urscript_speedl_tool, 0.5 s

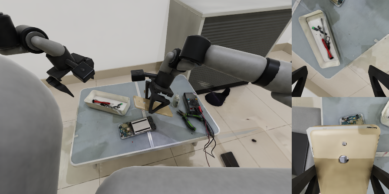R 13 395 342, -43 86 -27, -17 22 96, 71. L -224 329 375, 17 98 9, -55 17 -81, 89. Base. Camera 543, 0 72 69, 100 0 0

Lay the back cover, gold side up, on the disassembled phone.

speedl(in_tool([0.008, 0.032, 0.120, -0.27, -0.87, -0.36]), a=5) # right
rq_move(72) # right
speedl(in_tool([-0.059, 0.046, 0.022, -0.27, -0.05, -0.37]), a=5) # left
rq_move(0) # left
set_base([0.000, 0.000, 0.000])
